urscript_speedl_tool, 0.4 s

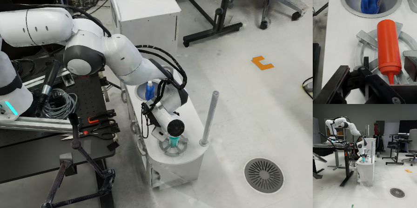R 30 1158 872, -14 70 70, 98 -1 20, 58. Camera 1202, 0 77 63, 100 -1 0

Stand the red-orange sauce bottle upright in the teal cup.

speedl(in_tool([0.000, -0.001, -0.001, 0.00, 0.00, 0.00]), a=5)
rq_move(84)
